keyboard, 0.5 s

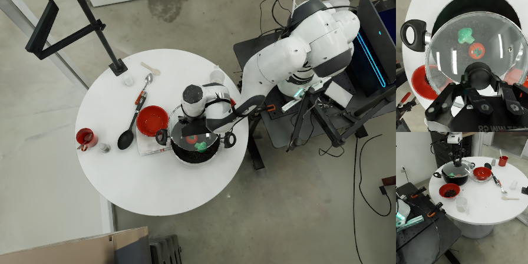R -23 1244 398, 0 100 0, -99 0 -13, 47. Camera 1430, 0 96 27, 100 0 0

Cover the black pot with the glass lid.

> d8 f6 s28 e4 x41
